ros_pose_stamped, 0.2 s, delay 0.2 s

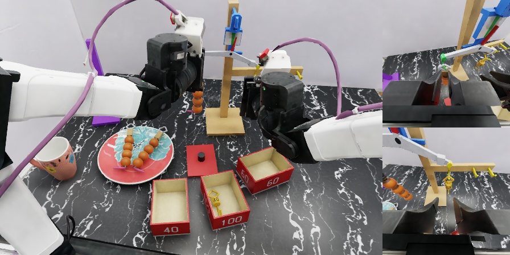R 434 -61 169, 98 14 -15, 14 -99 0, 42. L 448 96 225, 97 -17 -16, -18 -98 -1, 15. Camera -106 12 552, 72 13 -68, 16 -99 -2
right_pose: {position: {x: 0.4339, y: -0.0606, z: 0.1692}, orientation: {x: -0.756, y: -0.054, z: -0.651, w: 0.048}}
right_gripper: {position: 0.0425}
left_pose: {position: {x: 0.4476, y: 0.0960, z: 0.2249}, orientation: {x: 0.757, y: -0.069, z: 0.647, w: 0.055}}
left_gripper: {position: 0.0153}

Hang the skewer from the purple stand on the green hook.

right_pose: {position: {x: 0.4339, y: -0.0606, z: 0.1691}, orientation: {x: -0.756, y: -0.054, z: -0.651, w: 0.047}}
right_gripper: {position: 0.0423}
left_pose: {position: {x: 0.4565, y: 0.0975, z: 0.2144}, orientation: {x: 0.764, y: -0.066, z: 0.640, w: 0.047}}
left_gripper: {position: 0.0000}
